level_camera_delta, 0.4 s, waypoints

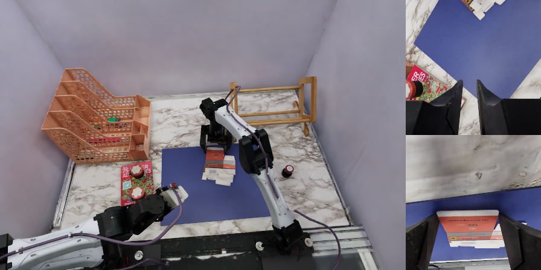R 42 918 545, 0 100 -2, 100 0 -7, 87. L -130 798 278, 49 55 68, 62 33 -71, 20. Camera 934, -1 83 56, 100 2 0

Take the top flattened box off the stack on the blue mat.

R501507498499500499486 L500500500500500500501
